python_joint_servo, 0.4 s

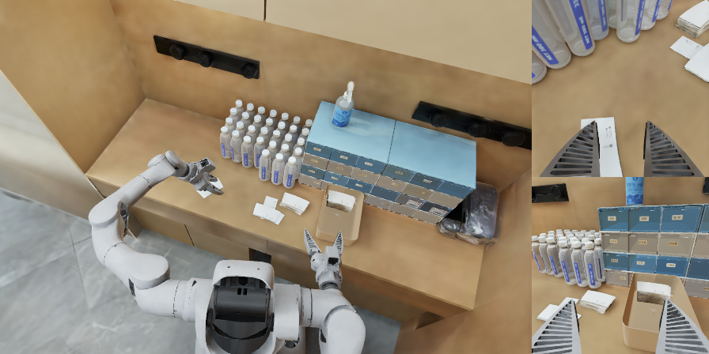R joints -128 4 8 -163 6 -16 6, 338 -255 202, 93 1 -36, 0 -100 -3, 119. L joints -13 57 78 -84 -40 37 -43, 605 194 46, 24 -45 -86, -88 -48 0, 66. Camera -166 -39 1351, 54 1 -84, 6 -100 3
right.servo_j([-2.233, 0.063, 0.132, -2.846, 0.107, -0.284, 0.100])
right.gripper.move(0.119)
left.servo_j([-0.234, 0.989, 1.357, -1.469, -0.690, 0.640, -0.755])
left.gripper.move(0.066)

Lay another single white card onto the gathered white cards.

left.servo_j([-0.212, 1.013, 1.327, -1.451, -0.745, 0.686, -0.690])
left.gripper.move(0.068)
